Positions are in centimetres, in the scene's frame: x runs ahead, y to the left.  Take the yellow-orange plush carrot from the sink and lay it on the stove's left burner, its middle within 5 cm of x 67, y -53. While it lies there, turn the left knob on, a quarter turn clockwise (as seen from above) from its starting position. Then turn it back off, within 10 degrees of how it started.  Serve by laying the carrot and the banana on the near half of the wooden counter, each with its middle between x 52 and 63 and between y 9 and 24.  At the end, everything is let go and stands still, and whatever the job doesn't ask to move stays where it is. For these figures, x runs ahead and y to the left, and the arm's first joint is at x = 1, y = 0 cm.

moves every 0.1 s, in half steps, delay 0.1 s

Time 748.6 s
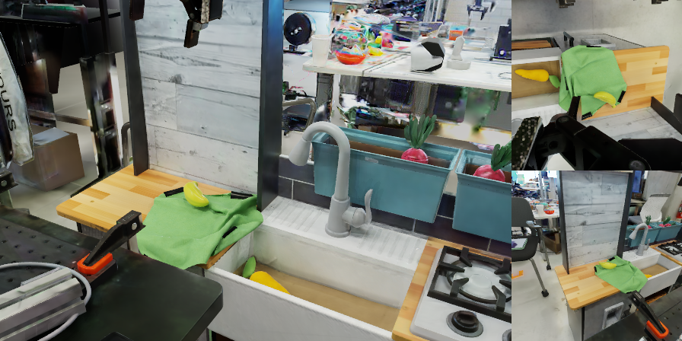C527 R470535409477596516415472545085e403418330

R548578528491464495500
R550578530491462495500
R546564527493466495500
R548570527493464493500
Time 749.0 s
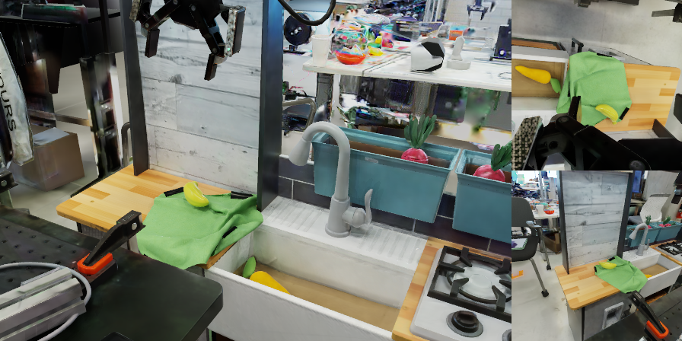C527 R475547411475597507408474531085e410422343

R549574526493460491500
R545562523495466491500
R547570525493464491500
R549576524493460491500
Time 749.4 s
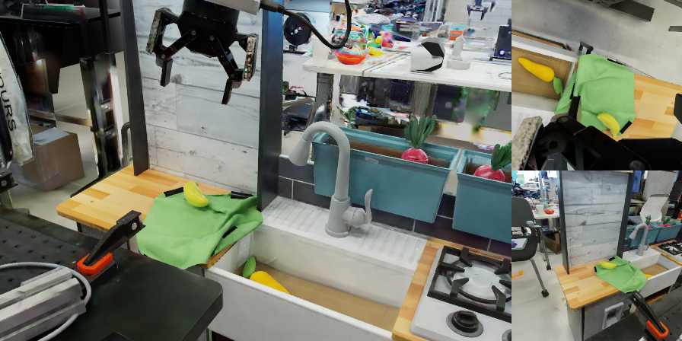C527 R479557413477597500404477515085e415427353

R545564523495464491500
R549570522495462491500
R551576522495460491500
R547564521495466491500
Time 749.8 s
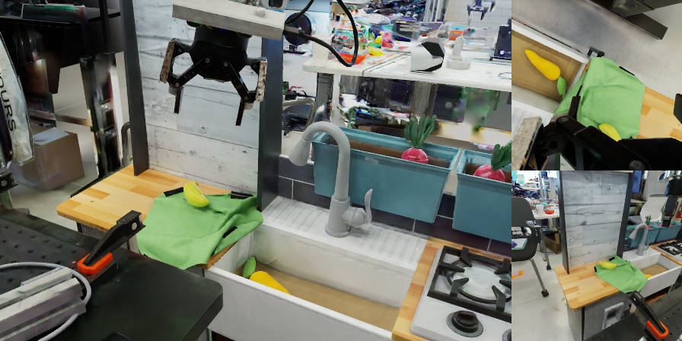C527 R483568415480598493402480499085e420433361

R549570522495464491500
R551576524497460488500
R547562523497466490500
R547570523497464490500
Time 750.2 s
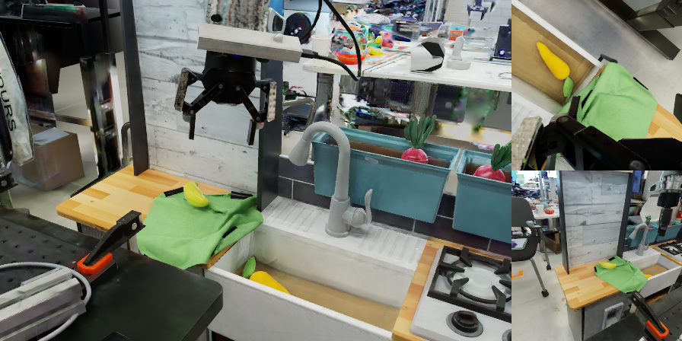C527 R488578417486598487403484482085e423439368

R551576522497460490500
R547564521499464492500
R547572523499466492500
R549578522501464492500
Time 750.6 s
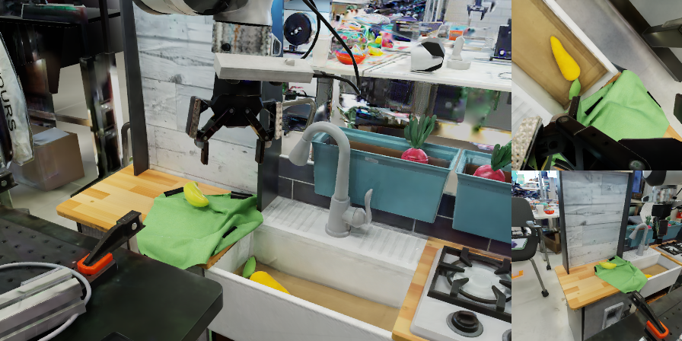C527 R492588419492598483407487466085e426447374

R549578522501466490500
R547586523501466490500
R545590523501468492500
R545594525501468492500
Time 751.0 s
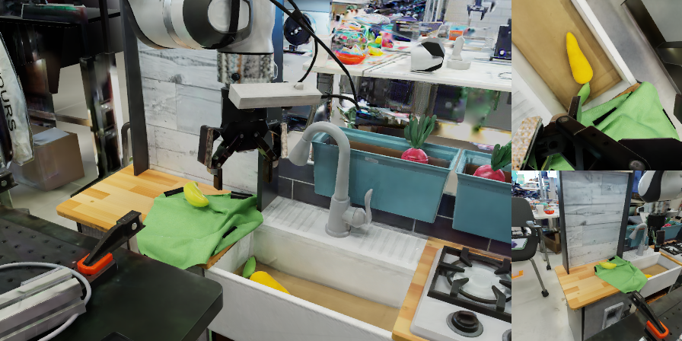C527 R497600420499598482413490452085e430455379

R539570522501478494500
R539572522502480496500
R539576522502482496500
R541586521503480496500
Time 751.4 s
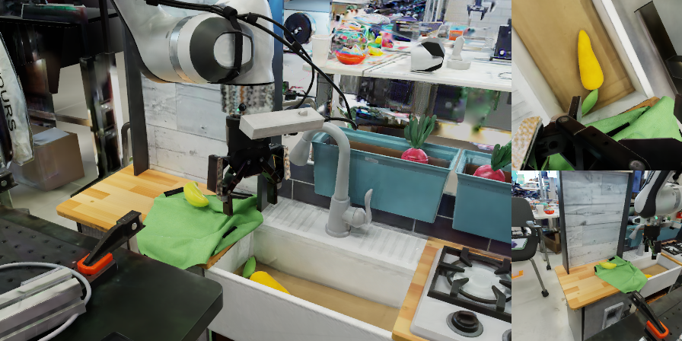C527 R500611422503598481419491443085e433464383

R534568518503484496500
R530570517503488496500
R528564519504492498500
R526558519504492498500
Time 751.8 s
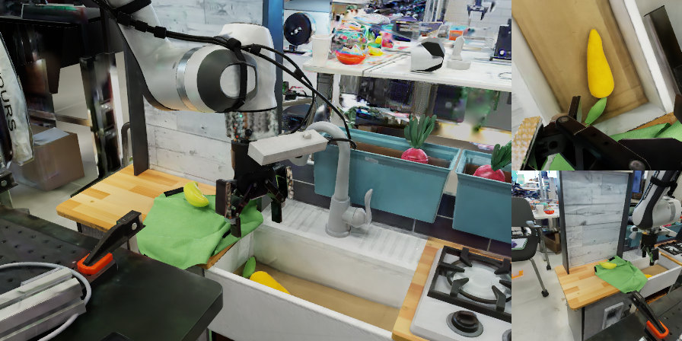C527 R503622422505598480422492438085e436473385

R526554519504492498500
R524546517504494498500
R522534515504494498500
R520528516504496498500
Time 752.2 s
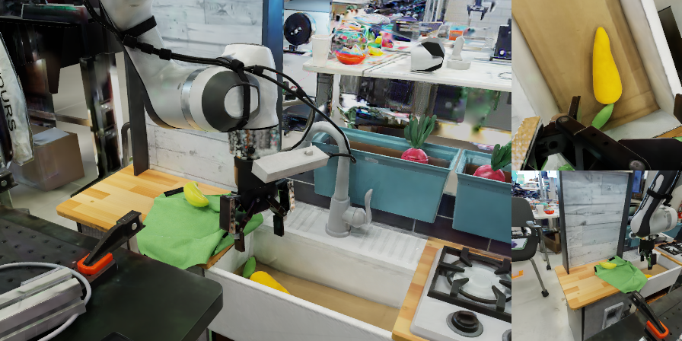C527 R504630423506598480423492437085e437480386

R518522516504496498500
R518522514506496499500
R516522512506496499500
R516522512
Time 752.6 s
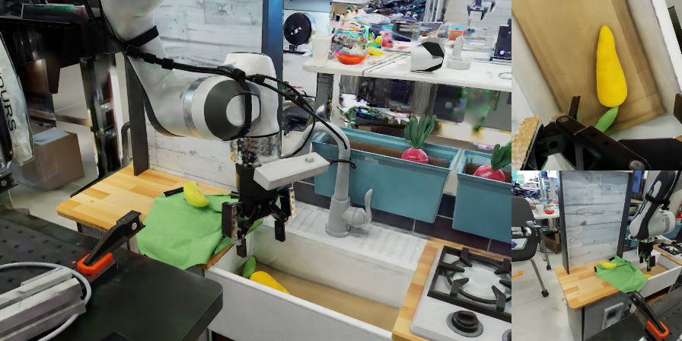C527 R505633423506598480423492436085e438483386

R516522512
R516518512
R514512512
R514508512
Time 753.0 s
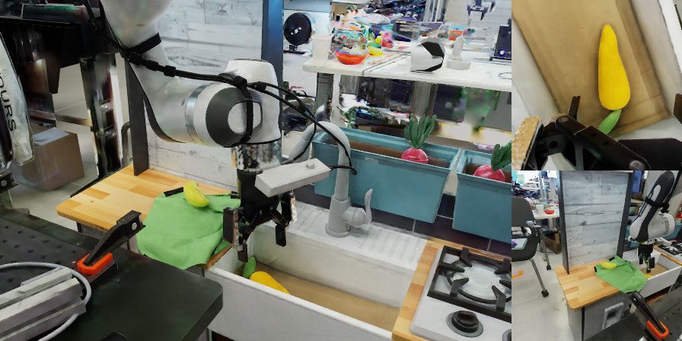C527 R505635423506598481423492436085e439486386

R514504512
R511502511
R511502511
R509502507
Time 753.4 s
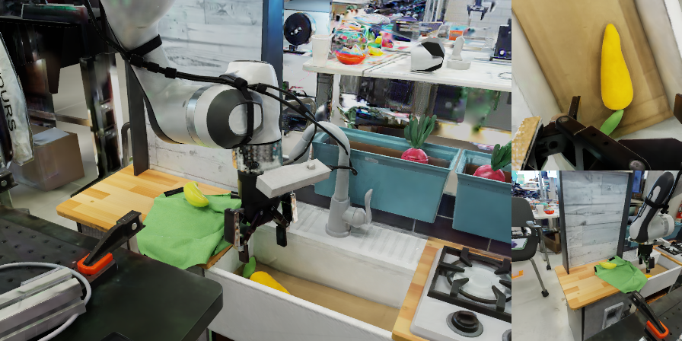C527 R506636424507598481424493436085e439486386

R507502505
R504502502
hold
hold
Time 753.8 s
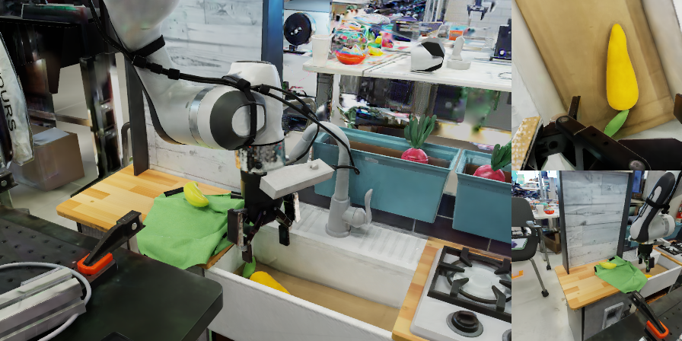C527 R507636425507598483424494435085e440487385

hold
R502518498
R505536495
R507550493
R509554493
R509550495
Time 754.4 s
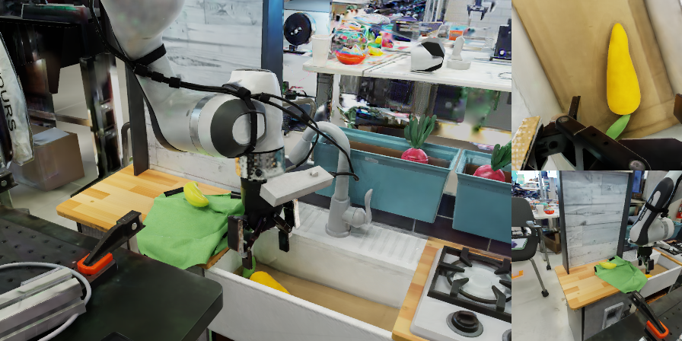C527 R507640424507598483425494435085e441490385

R510540497
R510526501
R508520501
R508516501
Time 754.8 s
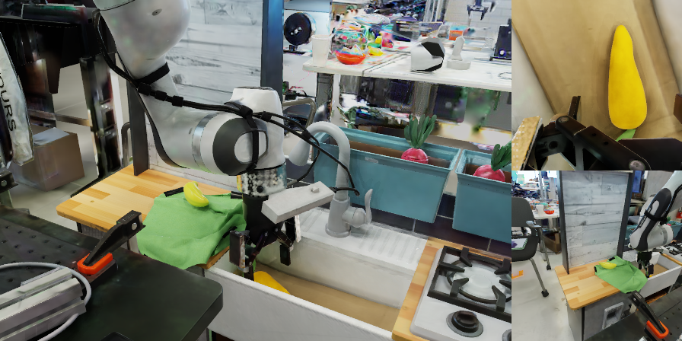C527 R508646423507598483424494435085e442496385

R506518501
R506518499
R506520499
R504514502
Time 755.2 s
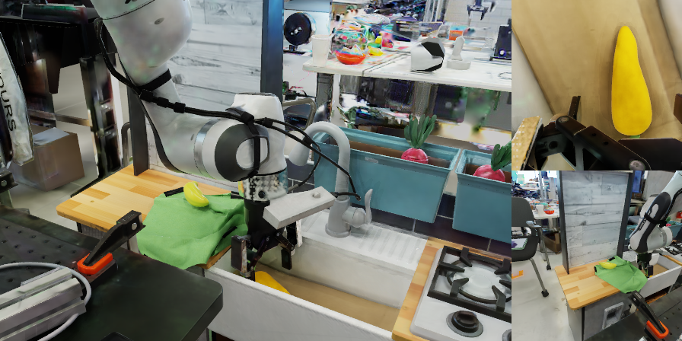C527 R508649423507598483424494435085e442499385

R504508502
R502504502
hold
hold
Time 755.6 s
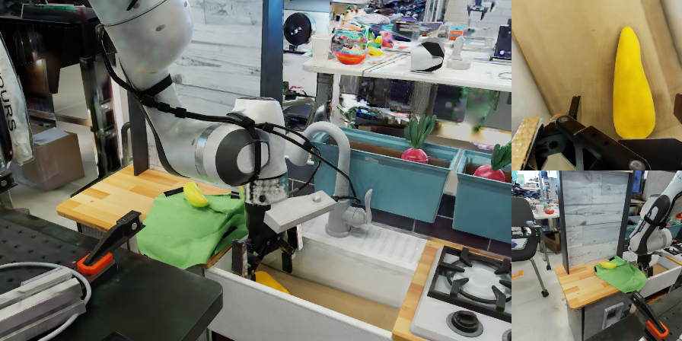C527 R509650422507598483424494435085e442500384

hold
R502498502500500500460
R502498502500500500460
R500500502500500500460
R498500498498500500460
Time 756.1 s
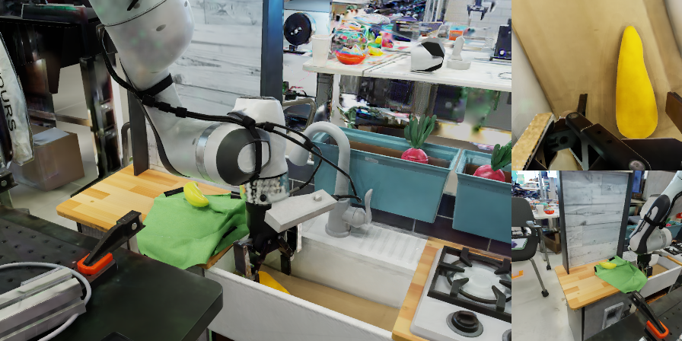C527 R509650423508598483424495435068e442500384

R495502495498500500460
R497502494498500500460
R498500496498500500460
R498500496498500500464
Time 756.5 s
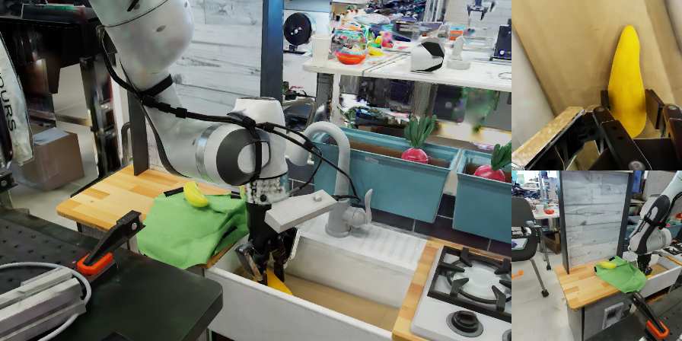C527 R509650423508598483424495435031e442501384

R495500495498502500474
R495502493498502500482
R495502493498502500482
R495502493498502500482
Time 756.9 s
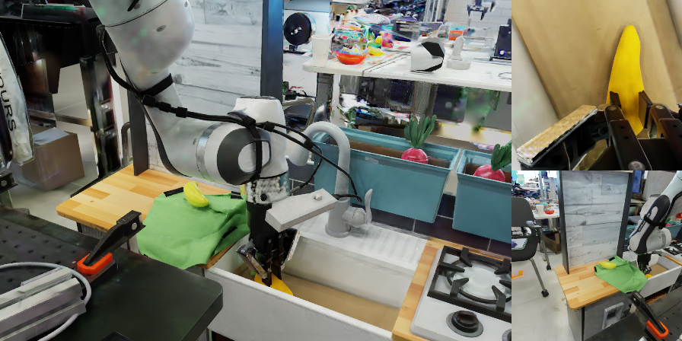C527 R509650423508598483424495435018e442501384

R495500493
R495500495
R495500495
R495500495
R495476495500500498490
R497450494
R497408494503498494490
R500368500507496491490
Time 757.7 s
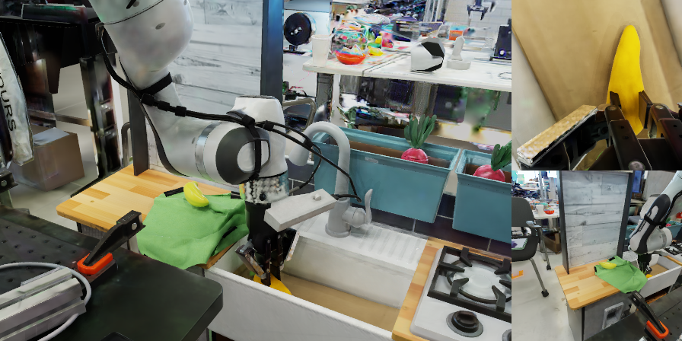C527 R509649422508598482424494435018e442498384

R516338500512496486490
R526322495514494486490
R544348483514494486490
R557378471514492486490
